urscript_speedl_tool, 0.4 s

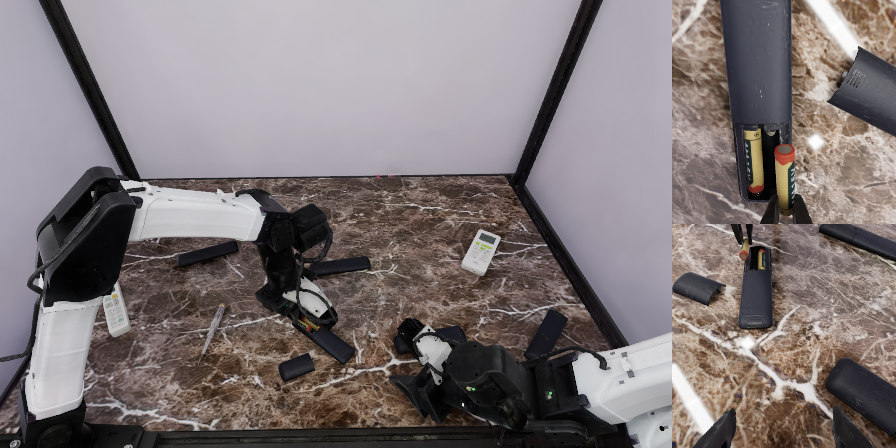R 116 608 299, -60 58 56, 68 0 73, 57. L -84 628 414, 13 98 -13, -64 -2 -77, 9. Camera 663, 0 68 74, 100 1 0

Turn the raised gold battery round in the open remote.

speedl(in_tool([0.000, 0.000, 0.000, 0.00, 0.00, 0.00]), a=5) # right
rq_move(100) # right
speedl(in_tool([-0.001, -0.001, -0.001, -0.01, 0.01, -0.02]), a=5) # left
rq_move(238) # left
